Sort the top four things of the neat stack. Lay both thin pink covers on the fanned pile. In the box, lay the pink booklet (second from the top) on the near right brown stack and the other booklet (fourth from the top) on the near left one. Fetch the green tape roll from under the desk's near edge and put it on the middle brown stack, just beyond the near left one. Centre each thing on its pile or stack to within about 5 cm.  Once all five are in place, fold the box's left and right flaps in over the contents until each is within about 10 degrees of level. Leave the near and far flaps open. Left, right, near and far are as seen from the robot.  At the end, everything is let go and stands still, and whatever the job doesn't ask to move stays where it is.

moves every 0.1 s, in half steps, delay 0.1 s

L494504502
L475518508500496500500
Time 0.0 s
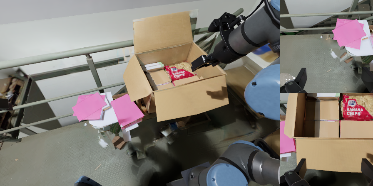C553 R560590351487589543595499531087 L388588299487588546596500528088

L449538518500490498500
L422560524500484496500
L404580529500480496500
L392600530500476496500
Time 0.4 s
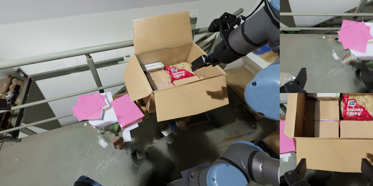C553 R560590351487589543595499531087 L376597303484588545593498536088

L388618530498474494500
L390634524500472494500
L396644519500470494500
L407650511500468496500
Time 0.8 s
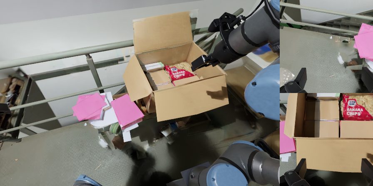C553 R560590351487589543595499531087 L356620308479588542586495551088

L417648504500470494500
L434646495502470494500
L449636490502472496500
L463624487502474496500
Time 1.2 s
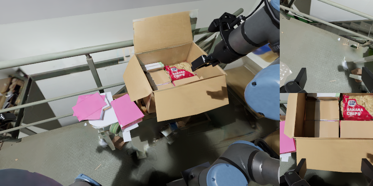C553 R560590351487589543595499531087 L343647308474589539574492567088

L473606486500478496500
L483588485502480496500
L491564487500486498500
L495540492500490500500
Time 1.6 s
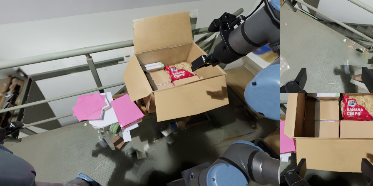C553 R560590351487589543595499531087 L340664306471589536565490575088

L496516496
L500506498
hold
hold
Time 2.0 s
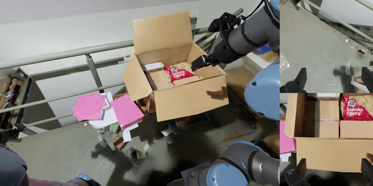C553 R560590351487589543595499531087 L339666305470589535563491577088

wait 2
R487508507500494498500
R452534525501480490500
R398574547503458480500
R347616557504436470500
R310650546507418462500
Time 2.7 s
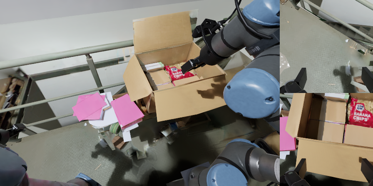C553 R545601358486590542586489551087 L339666305470589535563491577088

R286676523507406456500
R280694490511400455500
R290702459513398455500
R317698431515400457500
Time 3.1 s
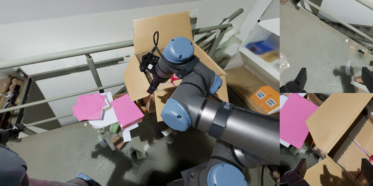C553 R506635358487591539535467588087 L339666305470589535563491577088

R348680413513408459500
R386652412513420465500
R421616424510438473500
R455572451507462484500
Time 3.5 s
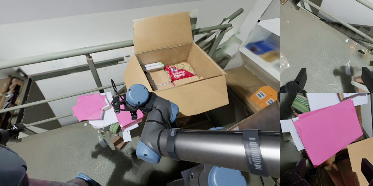C553 R483665343487591540478458588087 L339666305470589535563491577088

R481530479502484494500
R496506496
hold
hold
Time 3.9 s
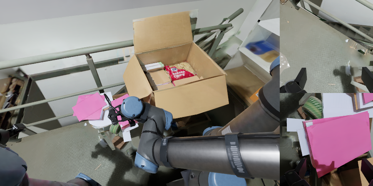C553 R481668340487591540471458586087 L339666305470589535563491577088

hold
R496514502
R490550505
R483596507
R487630507
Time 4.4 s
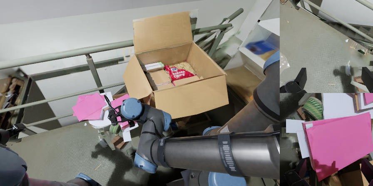C553 R479676341486591540471458586087 L339666305470589535563491577088

R496638506
R506622502
R508582501
R506540498
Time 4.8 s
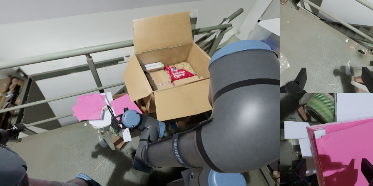C553 R479698342486591540471458586087 L339666305470589535563491577088

R502512500
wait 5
R500504500
R500506500
R500506500
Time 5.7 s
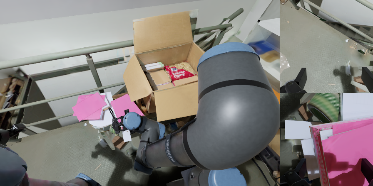C553 R479700342486591540471458586087 L339666305470589535563491577088

R500506500
R502506500
R502506500
R502504500
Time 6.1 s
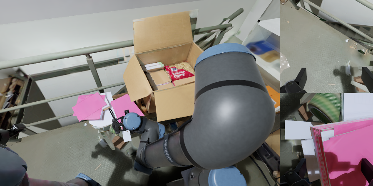C553 R479700342486591540471458586087 L339666305470589535563491577088

R500506500
R500506500
R500500500
R500500500
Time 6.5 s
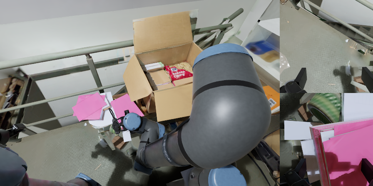C553 R479701342486591540471458586088 L339666305470589535563491577088

R500498500
hold
R505500492
R507500486
R507500486
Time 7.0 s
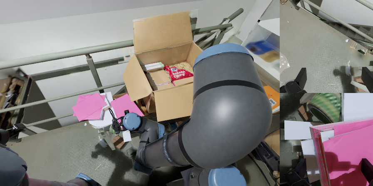C553 R479701341486591540471458586088 L339666305470589535563491577088

R507500486
R507500486
R507500484
R507500486
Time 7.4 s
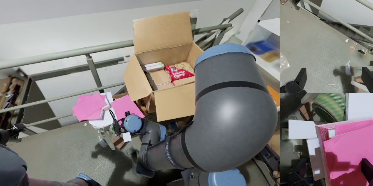C553 R480701339486591540471458586088 L339666305470589535563491577088

R507500488
R507500488
R505500490
R505500490
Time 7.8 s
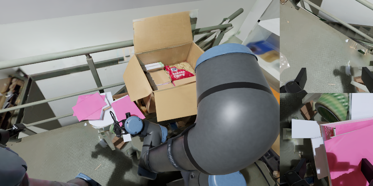C553 R481701337486591540471458586088 L339666305470589535563491577088

R505500492
R505500490
R505500492
R505500492
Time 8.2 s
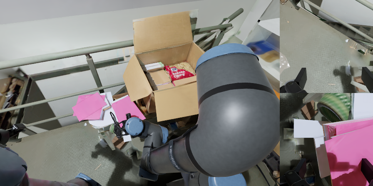C553 R482701336486591540471458586088 L339666305470589535563491577088

R504500494
R502500494
R502494494
R502486494
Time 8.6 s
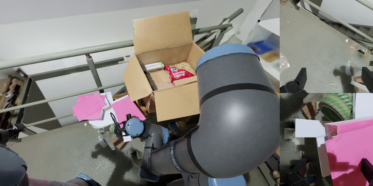C553 R482700335486591540471458586088 L339666305470589535563491577088

R502488494
R500492498
R502500498
R500498500
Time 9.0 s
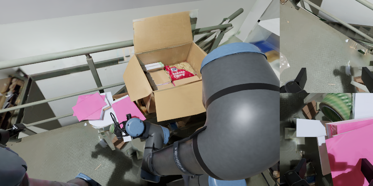C553 R483699334486591540471458586087 L339666305470589535563491577088

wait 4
R512498507508502501500
R521496512516502499500
R531494516520502497500
R527496514518502497500
R527498514516502497486
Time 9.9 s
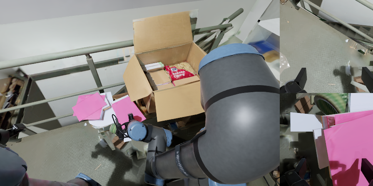C553 R487698337488586549472449581087 L339666305470589535563491577088

R527498514518502497486
R529496514520502497486
R527496514518502499500
R527496514518502499485
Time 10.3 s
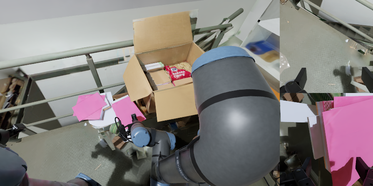C553 R492697340489580559472440575073 L339666305470589535563491577088

R529496514518502497485
R531496514520504495485
R525496514516504497500
R525498514518502497486
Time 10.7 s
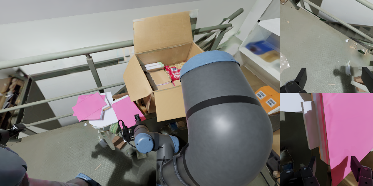C553 R497696342492572569473432568058 L339666305470589535563491577088

R527496514518502497486
R531496514520502497486
R527496514518502499500
R527496514518502497485
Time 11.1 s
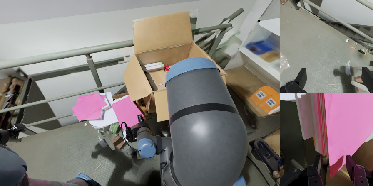C553 R501695345493564577473425560044 L339666305470589535563491577088

R527496514518502497486
R531494514520504497486
R527496514518502497500
R516498507510502499500
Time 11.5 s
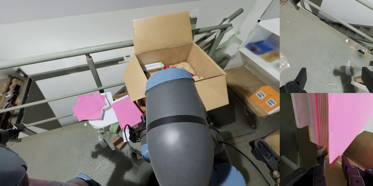C553 R506694348495554584473418551030 L339666305470589535563491577088

R506500502
R502502500500500500470
R502500500500500498470
R502502500500500498470
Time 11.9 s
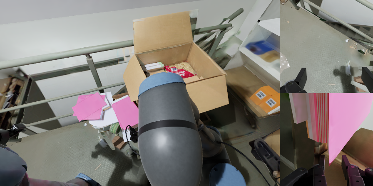C553 R507694348495553585473418550014 L339666305470589535563491577088

R502500500500500500485
R500502500500500500487
R500502500500500500487
R500502500500500498487
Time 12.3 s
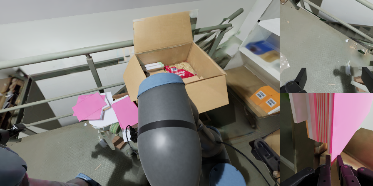C553 R507694348496553585472418550013 L339666305470589535563491577088

hold
hold
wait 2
R500480500
R500462500502500502490
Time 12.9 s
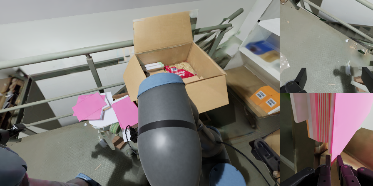C553 R507693348496553585472418550013 L339666305470589535563491577088

R498430506
R493416512504500502488
R486402525504500502490
R484404533504500502492
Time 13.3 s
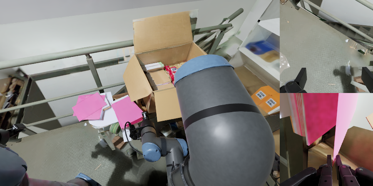C553 R506679350495551586473417548007 L339666305470589535563491577088

R480424521502500502493
R478448500502500502495
R475476486
R475486486
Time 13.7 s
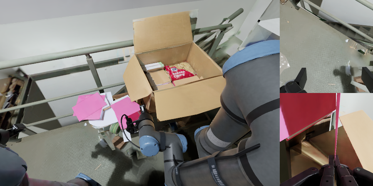C553 R501668351495550586474416547002 L339666305470589535563491577088

R475496486
R475498486
R483500491
R484498493
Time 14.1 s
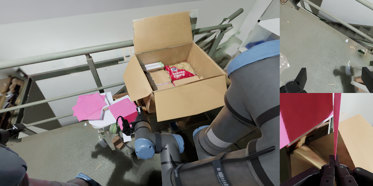C553 R498668349495550586474416547002 L339666305470589535563491577088

R484498493
R483498491
R471474484
R460450477
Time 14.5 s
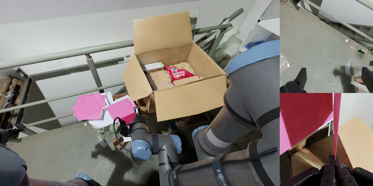C553 R495668347495550586473416547002 L339666305470589535563491577088

R465456481
R486482493
hold
hold
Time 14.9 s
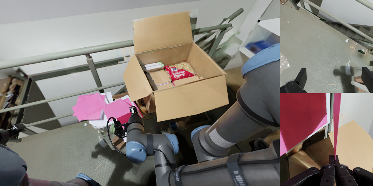C553 R491662345494550586474416547002 L339666305470589535563491577088

hold
R494498504
R471498506498498500498
R439498512498496502498
R408500519496492502498
R386504530498490504498
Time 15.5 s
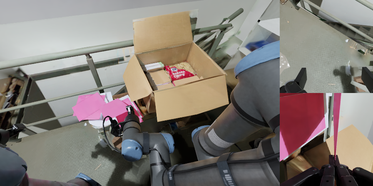C553 R482662347492551586474416548002 L339666305470589535563491577088

R371508543500488504498
R364518552502486506498
R365524562504484504498
R373532569508484505498
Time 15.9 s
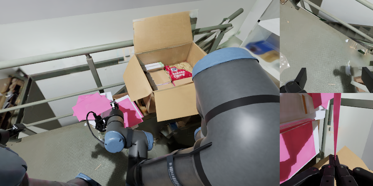C553 R457664356483550585472415545002 L339666305470589535563491577088

R388536574510486505498
R406542575512488505498
R427540571512488505498
R446538560512490503498
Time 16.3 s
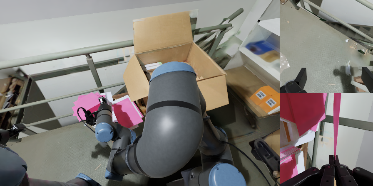C553 R439671369474544586472411537002 L339666305470589535563491577088

R464532548510494501498
R480520531508496501498
R491510513
R500502504
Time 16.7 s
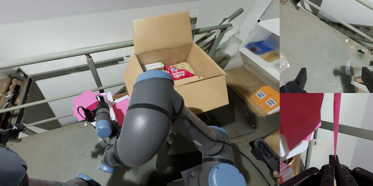C553 R434675376471539587471409531002 L339666305470589535563491577088

hold
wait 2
R500514498498500500498
R502524496
R504534494496502498498
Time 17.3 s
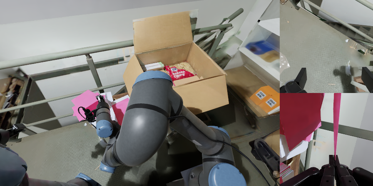C553 R434677375471540587471410531002 L339666305470589535563491577088

R504532494
R505532492496500496498
R507532492
R507532490494500496498
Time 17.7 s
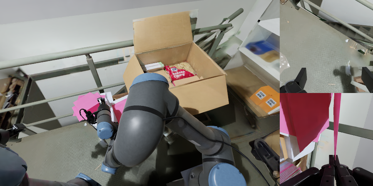C553 R435682374472542586470411533002 L339666305470589535563491577088

R507532490494500496498
R505532492494500494497
R505530492494500496496
R505538492494500494496
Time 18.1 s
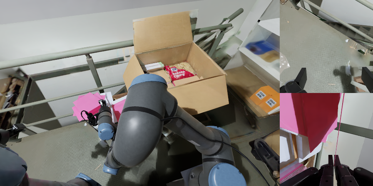C553 R436688373473545585467413536005 L339666305470589535563491577088

R505534492494500494495
R502534494494498494494
R502534496492500493493
R502530496492500495493
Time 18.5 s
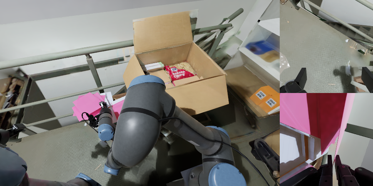C553 R437693372474549583464415539008 L339666305470589535563491577088

R502518498
R500508498
R502500494500500498514
R505494488500500498511
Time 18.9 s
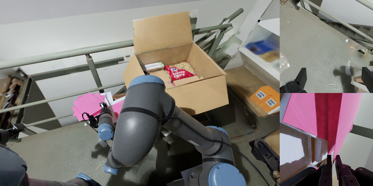C553 R437695372475551583464416541008 L339666305470589535563491577088

R510482479500500498527
R510470473500500500522
R513438465500500502520
R513410459500500502508
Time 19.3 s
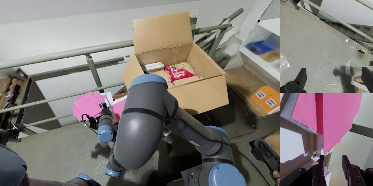C553 R439691367476551582463417541035 L339666305470589535563491577088

R511384463500500502505
R510378469
R505418484
R503462492
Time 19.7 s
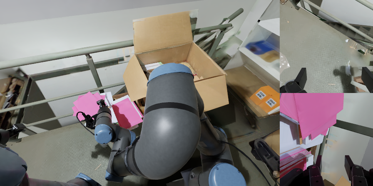C553 R441671362475551582463416541040 L339666305470589535563491577088

hold
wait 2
R509502493498498500500
R534508474492498501500
R570518447484496505500
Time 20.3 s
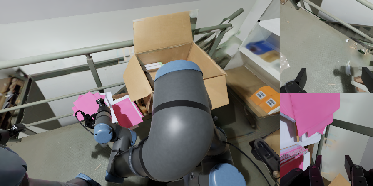C553 R443671360475552581463417542040 L339666305470589535563491577088

R608524424475496506500
R637534410470494506500
R657538405468496506500
R665542408468498506500
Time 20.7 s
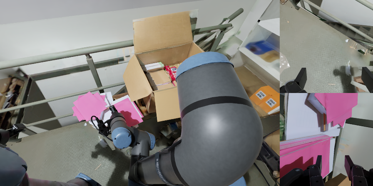C553 R470678343471567569464426557040 L339666305470589535563491577088

R656540419470500504500
R631534435474502502500
R585522460484502501500
R539508481492500499500
